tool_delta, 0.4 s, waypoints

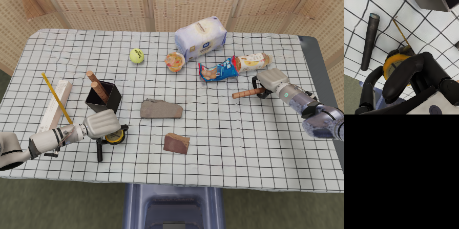R 352 682 369, -24 97 -5, -21 0 98, 22, tips -7 93 116, -20 114 142, -22 77 84, -37 81 73, -51 82 59. L -223 679 178, 14 97 -22, 82 0 57, 72, tips -1 77 137, 14 141 149, 16 79 82, 31 83 70, 47 86 60. Camera 739, -1 93 36, 100 1 0

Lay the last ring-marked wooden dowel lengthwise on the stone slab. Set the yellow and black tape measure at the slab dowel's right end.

R656509521504500484478t500500500i500499500 L500500500500500500455i500500500
